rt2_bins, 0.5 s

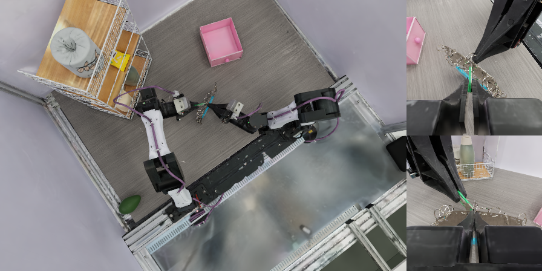R 269 -7 150, 90 43 8, 43 -90 2, 3. L 303 43 156, -32 -92 -23, -94 33 -1, 3. Camera 90 154 1181, 9 -6 -99, -58 -81 0

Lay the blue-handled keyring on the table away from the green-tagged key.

0 128 128 128 127 127 128 255 128 128 128 128 127 128 255
